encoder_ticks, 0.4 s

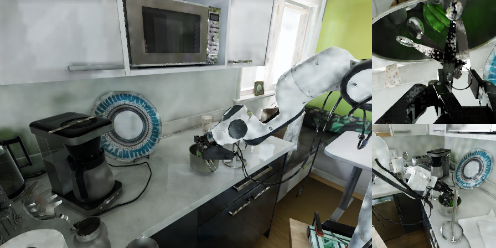R joints -30 5 4 -123 -113 164 134, 617 -286 150, 62 -57 -53, 74 65 17, 37. Camera 320 515 574, 40 -84 -36, -90 -43 0
1705,2108,2097,645,758,3916,3577,37

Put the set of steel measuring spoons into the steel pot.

1704,2109,2097,646,752,3920,3580,50
